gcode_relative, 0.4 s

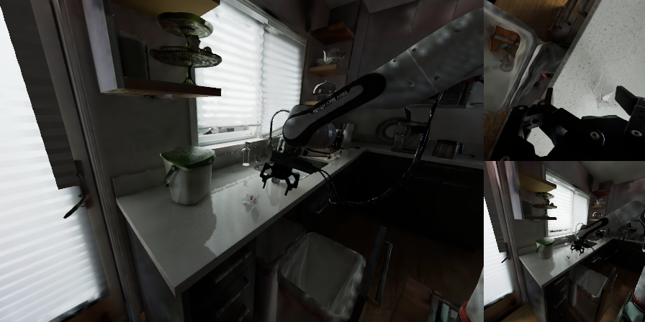R 567 46 116, 16 16 -98, 75 63 22, 84. Camera 138 547 441, 76 -58 -29, -60 -80 2

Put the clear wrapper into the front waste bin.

G91 G1 X24.8 Y23.9 Z-7.1 A-0.1 B-1.8 C-3.6 S84.0
